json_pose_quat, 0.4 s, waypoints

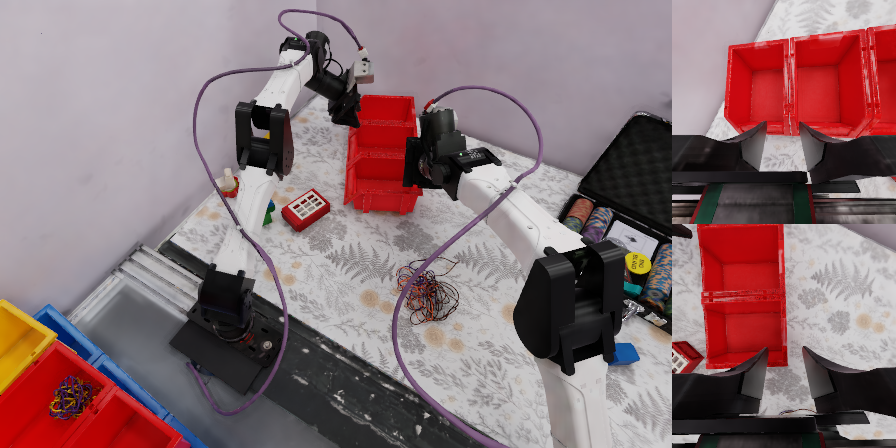R 461 120 105, 68 33 -66, 44 -90 0, 52. L 588 353 97, 45 -69 -57, -88 -45 -16, 53. Camera -118 8 706, 50 29 -81, 50 -86 0
{"right": {"position": [0.461, 0.120, 0.105], "rotation": [0.094, -0.886, -0.208, -0.403], "gripper": 0.052}, "left": {"position": [0.588, 0.353, 0.097], "rotation": [0.178, 0.736, -0.493, 0.429], "gripper": 0.053}}

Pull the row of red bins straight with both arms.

{"right": {"position": [0.464, 0.126, 0.110], "rotation": [0.098, -0.881, -0.212, -0.411]}, "left": {"position": [0.583, 0.346, 0.099], "rotation": [0.204, 0.725, -0.491, 0.437], "gripper": 0.052}}
